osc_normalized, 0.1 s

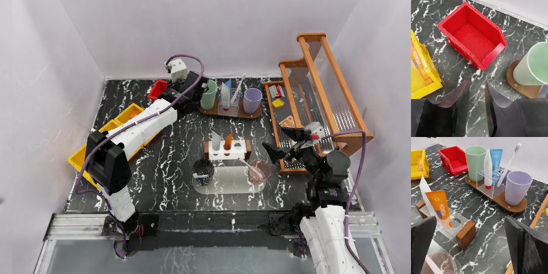R 245 -214 227, 80 60 5, 60 -80 -1, 90. L 440 123 222, 83 35 -43, 41 -91 4, 16. Camera -123 11 849, 51 2 -86, 0 -100 -2

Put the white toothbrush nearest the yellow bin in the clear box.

[0.000, 0.000, 0.000, 0.000, 0.000, 0.000, -0.99, -0.026, 0.082, -0.019, -0.019, 0.037, 0.040, 0.66]
